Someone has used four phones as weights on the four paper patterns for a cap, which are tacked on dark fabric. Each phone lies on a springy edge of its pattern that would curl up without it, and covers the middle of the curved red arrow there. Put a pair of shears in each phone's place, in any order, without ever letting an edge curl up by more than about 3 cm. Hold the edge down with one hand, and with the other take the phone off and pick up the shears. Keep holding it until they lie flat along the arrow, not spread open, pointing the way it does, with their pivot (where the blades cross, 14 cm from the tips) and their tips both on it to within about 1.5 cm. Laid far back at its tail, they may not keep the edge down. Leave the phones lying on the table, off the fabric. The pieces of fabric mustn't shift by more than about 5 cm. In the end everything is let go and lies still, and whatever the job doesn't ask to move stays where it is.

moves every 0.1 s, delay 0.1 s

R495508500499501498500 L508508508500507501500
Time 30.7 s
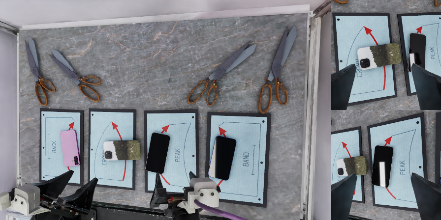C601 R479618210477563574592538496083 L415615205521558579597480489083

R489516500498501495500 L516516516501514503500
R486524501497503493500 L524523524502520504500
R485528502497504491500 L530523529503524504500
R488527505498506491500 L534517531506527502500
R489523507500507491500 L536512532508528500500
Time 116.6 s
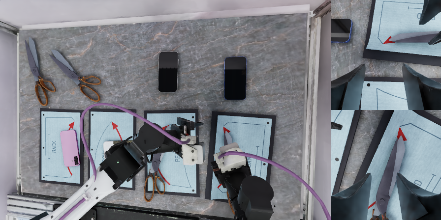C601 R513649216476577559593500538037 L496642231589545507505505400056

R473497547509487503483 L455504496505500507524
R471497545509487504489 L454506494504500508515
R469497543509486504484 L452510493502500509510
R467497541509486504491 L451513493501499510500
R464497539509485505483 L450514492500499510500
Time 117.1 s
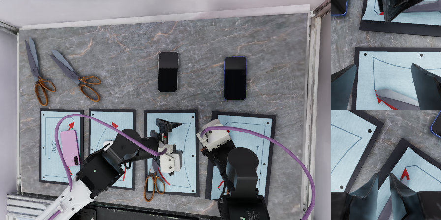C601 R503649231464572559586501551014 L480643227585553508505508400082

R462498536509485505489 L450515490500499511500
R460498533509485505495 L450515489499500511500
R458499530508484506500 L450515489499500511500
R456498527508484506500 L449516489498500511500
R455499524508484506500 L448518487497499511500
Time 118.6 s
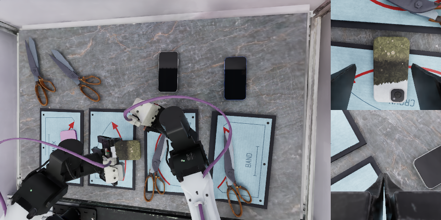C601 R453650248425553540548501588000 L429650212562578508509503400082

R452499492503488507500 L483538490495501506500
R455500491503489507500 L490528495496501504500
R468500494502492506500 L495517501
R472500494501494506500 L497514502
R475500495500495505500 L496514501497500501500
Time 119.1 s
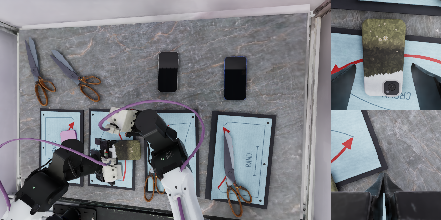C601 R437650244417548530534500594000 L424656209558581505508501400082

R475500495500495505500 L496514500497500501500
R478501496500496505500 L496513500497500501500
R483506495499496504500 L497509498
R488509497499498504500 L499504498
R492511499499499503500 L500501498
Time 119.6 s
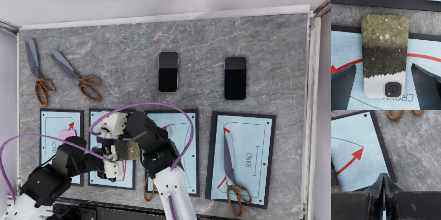C601 R430650242414545526529499596000 L423659209557582504508499400082

R493512500499499503500
R494513499
R494515497
R494515496 L501499499
R495513496 L501499499
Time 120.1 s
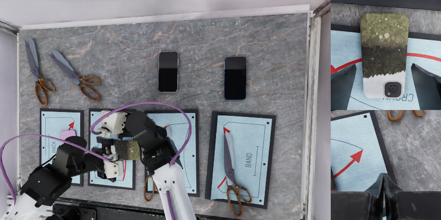C601 R428652242414543526528499596000 L423660209557582504508499400082

R497512496 L501499499
R499511496497500501500 L501499499
R500511496497500501500
R500511496497500501500
R500511496497500501500
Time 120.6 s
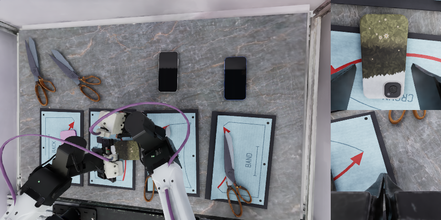C601 R427652242413542526528498596000 L423660209558582503508499400082

R501510496
R501507496
R501503498
hold
hold
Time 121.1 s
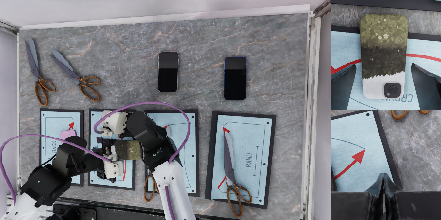C601 R427655241413542525528501596000 L423660209558582503508498400082

hold
R501505500 L500505500
R501511499 L501510500500501500500
R501516499 L501510500
R501520499 L501508501
R501519500 L501504502
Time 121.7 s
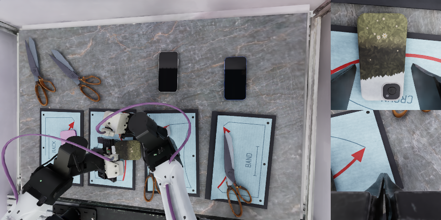C601 R427657241413542525528501596000 L423661208558582503508498400082

R501515501 L501502502
R500511502 L501502502
R499506502 L501502502
R499505501 L501502502
R500506501 L500502501
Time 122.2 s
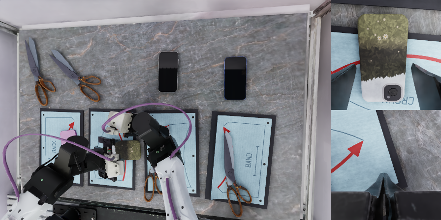C601 R428663240413542524528502596000 L423662209558582503507498400082

R501509501
R501510500
R501508500
R501506500
R501506500
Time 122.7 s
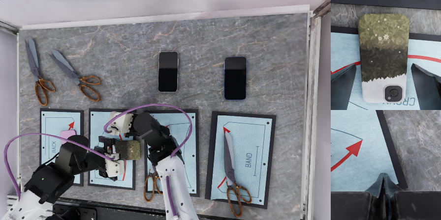C601 R427665240412541525528501596000 L423662209558582503507498400082

R501506499
R501506499
R502506499
R502506499
R502506499
R502506499
R502506499
R502506499
R502505499
R502505499
R502505499
R502505499
R501505499
R501505499
R501505499
R502505499 L500504500
R502505499 L501507500
R502505499 L501508500
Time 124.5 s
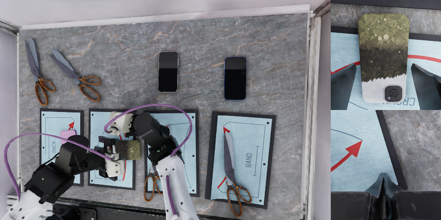C601 R427665241412540525527500596000 L423662209558582503507498400082

R502505499 L501509501
R502505499 L501509501
R502505499 L501508502
R501505499 L501508502
R501505499 L502508502
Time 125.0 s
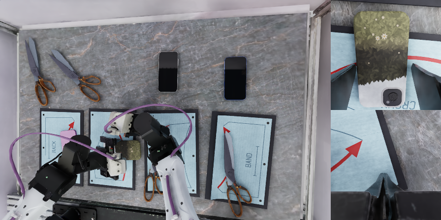C601 R427665241412540525527500596000 L423665208557582502507498400082

R501505499 L502506502
R502505499 L501504502
R502505499 L501503501
R502505499 L501503501
R502505499 L500503501
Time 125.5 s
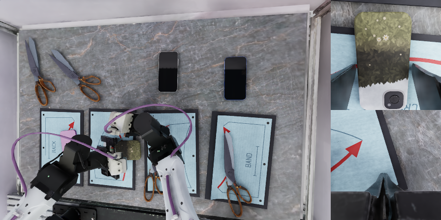C601 R427665241412540525527500596000 L423666209558581503507499400082

R502505499 L500503500
R502505499 L500503500
R502505499 L500503500
R502505499 L500503500
R502505499 L500503500
R501505499 L499503499
R501505499 L499503499499500501473
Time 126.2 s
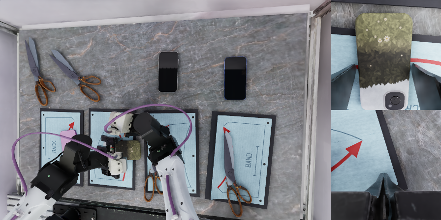C601 R427665241412540525527500596000 L424666209558581503507499400082

R502505499 L499503499499500501473
R502505499 L499503498499500502480
R502505499 L498503497499500502481
R502505499 L498503497499500502481
R502505499 L498503497499500502481
R502505499 L499488499502500500490
R501505498 L501472502505500498490
R501505498 L499460504505495499490
R501505499 L497447506505491499490
R502505499 L491442518506484499490
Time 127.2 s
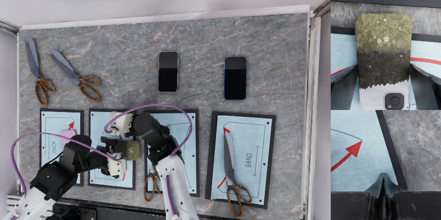C601 R427665241412540525527500596000 L423665208558581503508498400075

R502505499 L487441530506479498490
R502505499 L480451540506476498490
R502505499 L475461544505474499490
R502505499 L475469545504474500490
R502504499 L477473547504474500490
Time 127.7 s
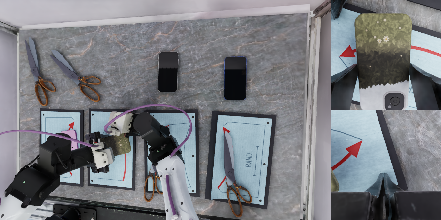C601 R427665241412540525527500596000 L418655215556581515527499404075

R502505499 L481477551505474500490
R502505499 L482482553504473500490
R502505499 L485481556505472500490
R502505499 L488478560507471500490
R501505499 L492476563509470499490
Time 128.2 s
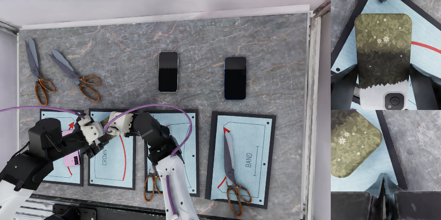C601 R427665241412540525527500596000 L409655229547584527556496417075

R501505499 L495475565509469499490
R501505499 L498475565509468499490
R502505499 L500474566509468499490
R502505499 L504473565509468499490
R502505499 L507472563509468500490
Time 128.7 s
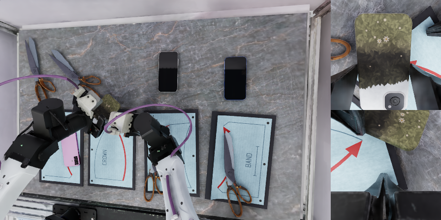C601 R427665241412540525527500596000 L407657247534586539579497439075

R502505499 L512472560509469500490
R502505499 L515473555508470500490
R502505499 L519476549507471500490
R502505499 L520478547507471500490
R501505499 L520482544507471500490
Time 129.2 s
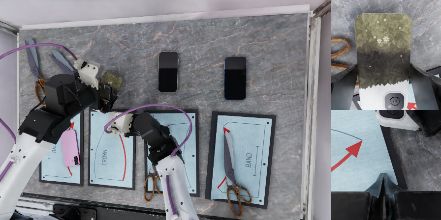C601 R427665241412540525527500596000 L411658265521585548593498463075

R501505499 L518485540506471500490
R501505499 L511483529506477500490
R502505499 L505487519506481501490
R502505499 L500489511507485501490
R502505499 L500488512508486501490
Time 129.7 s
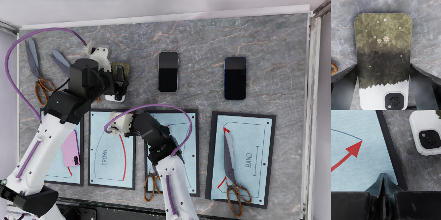C601 R427665241412540525527500596000 L418665276507586550599499488075

R502505499 L502486515509489500490
R502505499 L503486514510491500490
R502505499 L503487514509493501490
R502505499 L502489513509495501490
R502505499 L502490511508496501490
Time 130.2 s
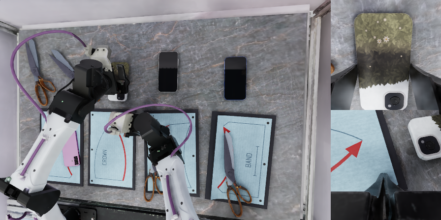C601 R427665241412540525527500596000 L418667277503586551600499496075

R501505499 L502491510507496501490
R501505498 L501492509507496501490
R501505499 L501492508506496501490
R502505499 L501494508506496501490
R502505499 L501495506505497501490
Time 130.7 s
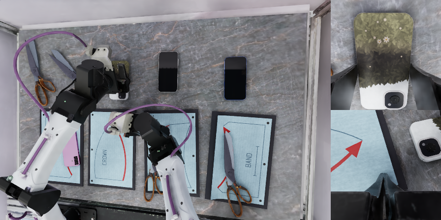C601 R427665241412540525527500596000 L418668278503585553600499496075

R502505499 L501497506505497501490
R502505499 L501497505505497501490
R502505499 L501496505504497500490
R502505499 L501497503503497501490
R502505499 L501497502503497501490
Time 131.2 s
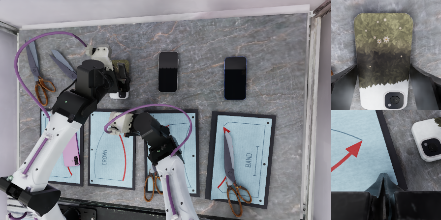C601 R427665241412540525527500596000 L419668279502583555600500497075

R502505499 L502496502503497501490
R502505499 L501497502503497501490
R501505499 L500497502502498501490
R501505499 L500497501502498501490
R502505499 L500497501502498501490
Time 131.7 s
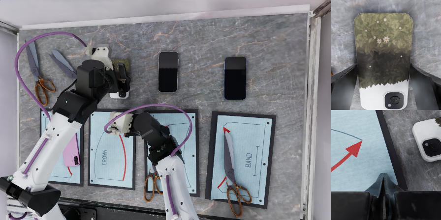C601 R427665241412540525527500596000 L419668279502583556600500497075

R502505499 L500497501502498501514
R502505499 L500497501502498501508
R501505499 L500497500501498501507
R502505499 L499497499
R502505499 L498497498
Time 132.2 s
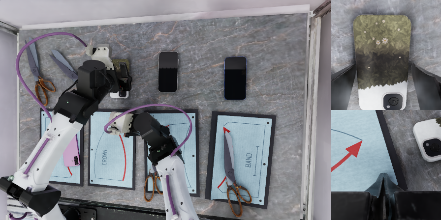C601 R427665241412540525527500596000 L419668280501582557600500498082

R502505499 L498497498
R501505499 L498497498
R501505499 L499483500502499500500
R502505499 L500470501505500498500
R502505499 L500456503507500497500
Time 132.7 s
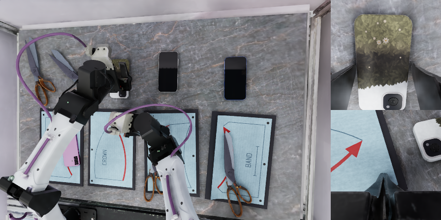C601 R427665241412540525527500596000 L419668280500582557600500499082

R502505499 L501443504510500496500
R501505499 L503430508513500495500
R502505499 L504421510515501494500
R502505499 L494428510514496495500
R502505499 L483439509513492497500
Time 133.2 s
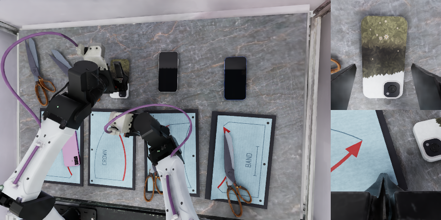C601 R427665241412540525527500596000 L419658279502580560600498500082

R501505498 L469456509510486498500
R501505499 L459469508508481499500
R502505499 L450477509507478500500
R502505499 L445480509507476501500
R502505499 L445479509507476501500
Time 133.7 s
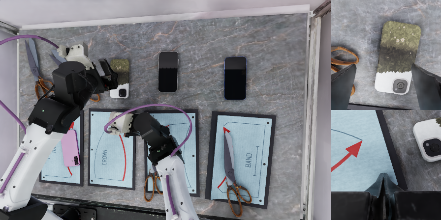C601 R427665241412540525527500596000 L410654279491578562599499515082

R502505499 L447476508508476501500
R502505499 L448474509509476500500
R502505499 L447476508508476501500
R501505499 L447478507507476501500
R502505499 L447479506507476501500
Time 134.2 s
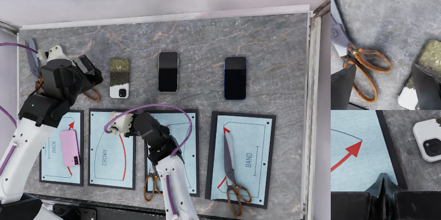C601 R427665241412540525527500596000 L392656280472577557591502541082

R502505499 L461479507507482501500
R502505499 L465480508507484501490
R501505499 L469482509507485501490
R501505498 L470483510506486501493
R502505499 L472485510506488502500
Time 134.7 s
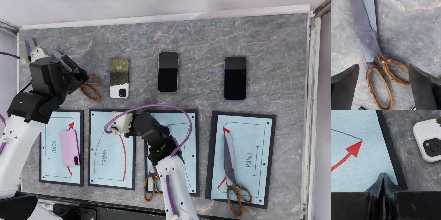C601 R427665241412540525527500596000 L381656279461576552582503558073

R502505499 L476492509505490502489
R502505499 L480499507503492502489
R502505499 L484501507503493502492
R502505499 L485502507503494502500
R502505499 L484499508503494502500
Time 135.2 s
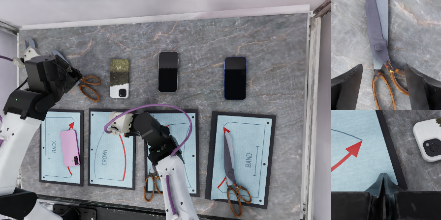C601 R427665241412540525527500596000 L375657279455575548575502566062

R501505499 L484497508504494501500
R502505499 L483498508504494501500
R502505499 L485496509504495501500
R502505499 L487494508504496502500
R501505498 L489493508504497502500
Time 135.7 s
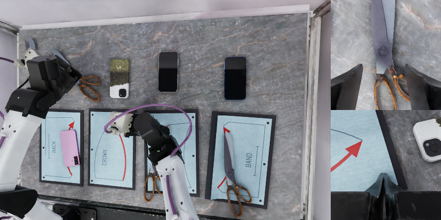C601 R427665241412540525527500596000 L373659279453575546572502569062

R501505499 L491492508504498502500
R502505499 L491492508504498502500
R502505499 L491492508504498502500
R502505499 L492492508504498501500
R502505499 L493492508504499501500
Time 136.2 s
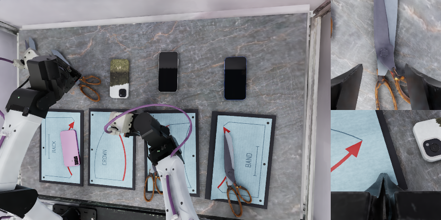C601 R427665241412540525527500596000 L371659279452575546571503570062

R502505499 L497493507503499500500
R502505499 L500495505
R502505499 L502497503
R502505499 L502501500
R501505499 L502503498
